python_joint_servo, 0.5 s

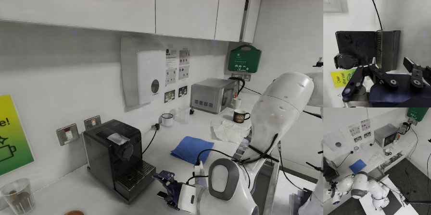R joints 19 24 35 -120 -115 119 46, 542 450 83, 95 1 -32, -32 -2 -95, 77. Camera 226 789 590, 61 -71 -36, -76 -65 0
arm.servo_j([0.340, 0.423, 0.607, -2.092, -2.015, 2.083, 0.811])
arm.gripper.move(0.077)

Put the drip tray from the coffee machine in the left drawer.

arm.servo_j([0.332, 0.540, 0.565, -1.975, -2.116, 2.129, 0.803])
